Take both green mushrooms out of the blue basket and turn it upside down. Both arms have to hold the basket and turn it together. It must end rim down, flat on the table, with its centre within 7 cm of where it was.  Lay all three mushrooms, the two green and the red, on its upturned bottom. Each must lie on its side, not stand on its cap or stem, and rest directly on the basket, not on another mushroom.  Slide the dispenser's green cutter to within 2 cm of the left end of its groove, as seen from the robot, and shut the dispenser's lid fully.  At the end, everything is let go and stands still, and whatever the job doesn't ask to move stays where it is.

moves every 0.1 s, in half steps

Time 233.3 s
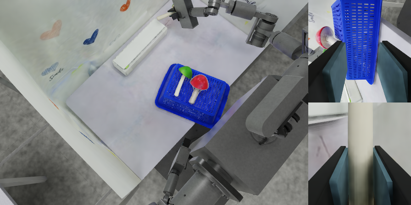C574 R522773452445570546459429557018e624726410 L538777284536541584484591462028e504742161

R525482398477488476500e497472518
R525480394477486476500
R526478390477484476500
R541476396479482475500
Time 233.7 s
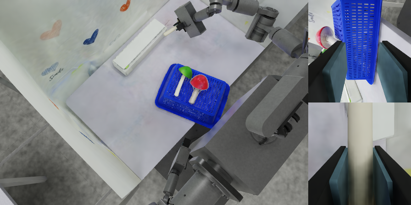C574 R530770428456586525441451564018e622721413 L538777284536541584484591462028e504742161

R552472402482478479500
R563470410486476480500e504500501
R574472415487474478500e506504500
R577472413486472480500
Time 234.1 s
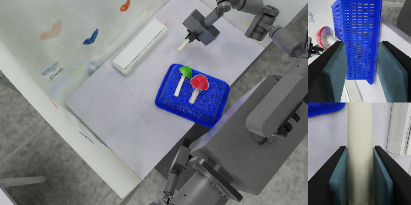C574 R545764407469595507422470555018e622720414 L538777284536541584484591462028e504742161

R578470416488472481500
R578470416488472481500
R578470418488474481500
R576472415488474481500e481512489
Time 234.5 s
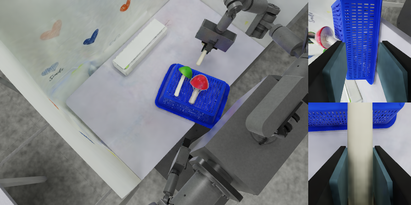C574 R561758391483598494410487541018e622718415 L538777284536541584484591462028e504742161

R572476416487474482500e473518481
R561488412487478489500
R549498416489484494500
R532514414491490501500
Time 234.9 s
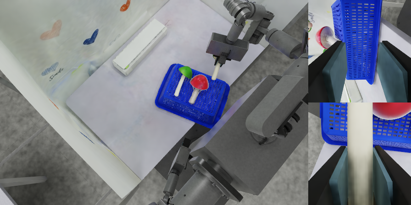C574 R575755370493598482404498526018e618724410 L538777284536541584484591462028e504742161

R519528415493496506500
R505542417495502513500
R492554418497506520500e517568444
R492558418497508520500e526570437
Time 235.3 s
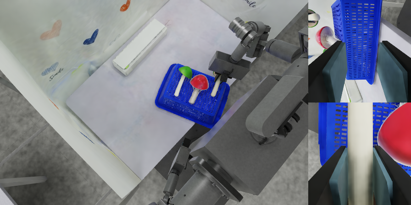C574 R575764354483597481405489528018e619734402 L538777284536541584484591462028e504742161

R490558419495510519500
R496552443497506514500
R502542467498502506500
R500526483499502504514
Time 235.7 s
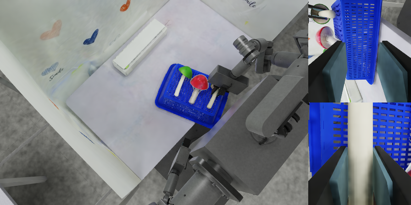C574 R573775342472594480408480533018e627747389 L538777284536541584484591462028e504742161

R502518494e522518476
R503508497500500500506
hold
R498498499500500500508
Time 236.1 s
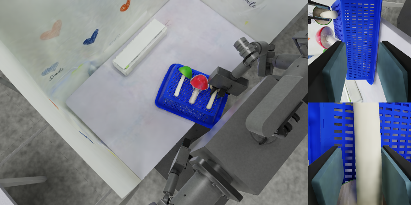C574 R573777341472594480408479534034e630749386 L538777284536541584484591462028e504742161

R500498500500500500508
hold
hold
hold
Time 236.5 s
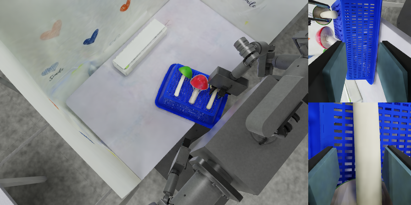C574 R573777341472594480408479534039e630749385 L538777284536541584484591462028e504742161

hold
hold
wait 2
R500496500499500497500
R499492502
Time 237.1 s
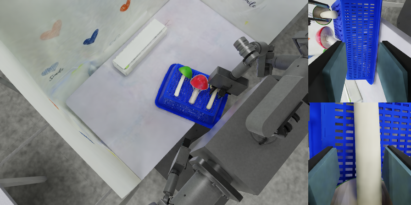C574 R573776341472594480408480533039e628749385 L538777284536541584484591462028e504742161

R497480501496500492500
R497472501494500487500
R495460502488500491500
R498452506484498492500
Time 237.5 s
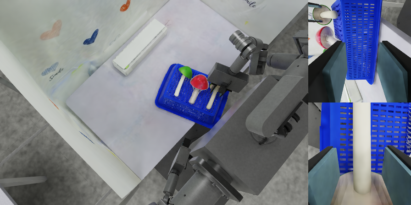C574 R574769342480594473406490534039e622747387 L538777284536541584484591462028e504742161

R501444515474498501500
R505434521465498508500
R513444528462500511500
R516456532460502515500
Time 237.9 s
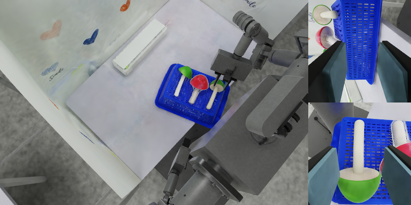C574 R575756346475582448406493534039e630747390 L538777284536541584484591462028e504742161

R525492537467512515515
R530526541473520516515
R537556539476526512523
R539576538479530511518
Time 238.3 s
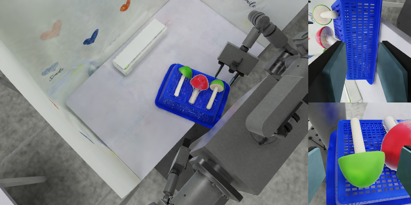C574 R581762354456565438414489549069e657751379 L538777284536541584484591462028e504742161

R541582526480534508516
R537582520481540506510
R533580510482544504500
R532576501480546501500
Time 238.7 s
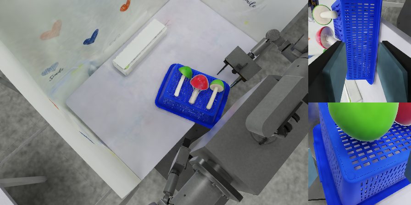C574 R587780359435555448434493575082e677751355 L538777284536541584484591462028e504742161

R526566495483540500500e544480399
R522554493485534499500e528480419
R518538492489522500500
R511522493494514500500
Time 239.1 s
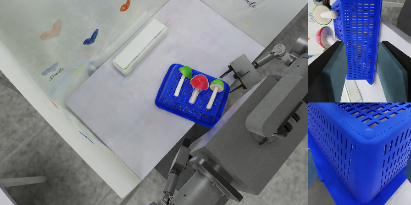C574 R591790358424551459452500588082e683748339 L538777284536541584484591462028e504742161

R505510498496506499500
hold
hold
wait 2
R493500497
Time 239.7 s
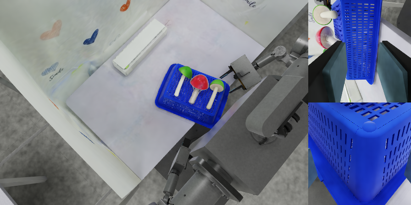C574 R591791358424550460454501589082e683748337 L538777284536541584484591462028e504742161

R482500496
R481500495
R481500493
R481500493
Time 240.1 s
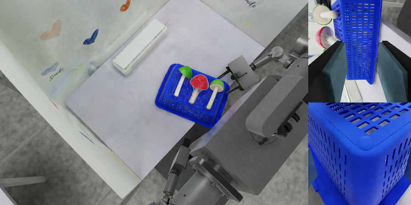C574 R587791357424550460454501589082e681749337 L538777284536541584484591462028e504742161

R481500493502502501500
R483500494
R481500493
R480500497
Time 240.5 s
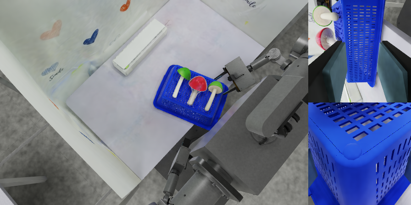C574 R583791356423550461455500589082e678750336 L538777284536541584484591462028e504742161

R477500500
R472500500
R468500499
R462500499
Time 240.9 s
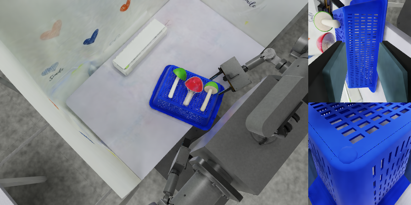C574 R578791356423550461454500589082e675752338 L538777284536541584484591462028e504742161

R460500498500502500500
R455498496
R452498493
R450498490e474510512
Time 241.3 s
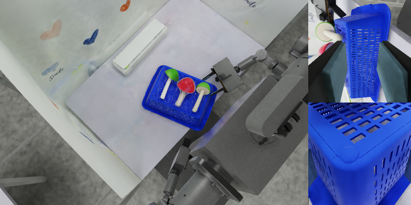C574 R567791355423550462456500590082e668755339 L538777284536541584484591462028e504742161

R451500488500502500500e473510509
R453500483
R452498480
R453498478
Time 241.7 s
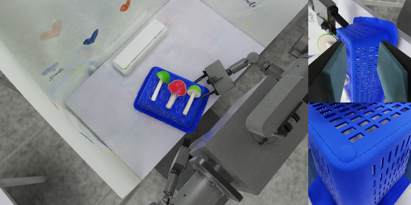C574 R558791352422551462456500590082e662757339 L538777284536541584484591462028e504742161

R454498474501502498500
R455500471
R456498469
R458498469
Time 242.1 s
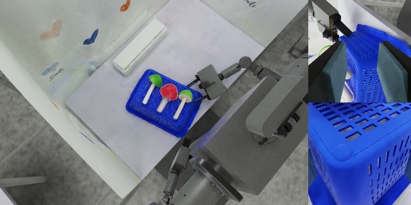C574 R547791345423552464457500590082e654759336 L538777284536541584484591462028e504742161

R461500468
R459500466500502500500e484502498
R458498465e486502503
R462500464
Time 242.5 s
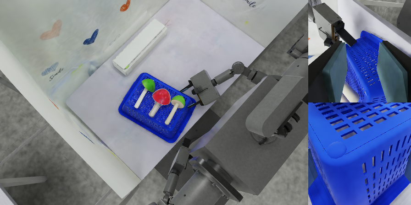C574 R538791338422552464458500591082e650759335 L538777284536541584484591462028e504742161

R461500466
R459498466500502500500
R459498466e480502508
R459498468e480504520
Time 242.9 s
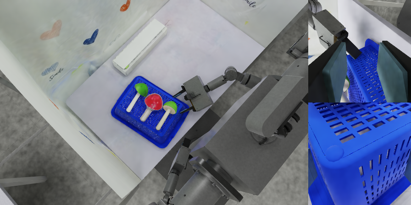C574 R529791331422552465459500591082e643759333 L538777284536541584484591462028e504742161

R460502470
R457500473
R455498472500502500500
R454500474e469502525
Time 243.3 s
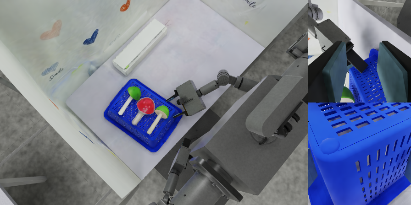C574 R519791325422552466460500592082e636759333 L538777284536541584484591462028e504742161

R453498476e468504539
R455502483501500498500
R452502484
R448496485e456496526
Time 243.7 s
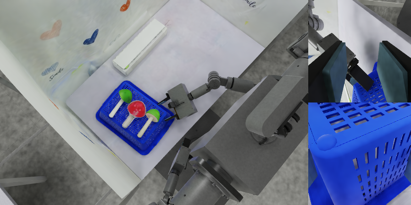C574 R509791321422553466461501592082e628759337 L538777284536541584484591462028e504742161

R449496487e456496537
R450498492502500501500
R450500492
R447498493502502501500e450488531
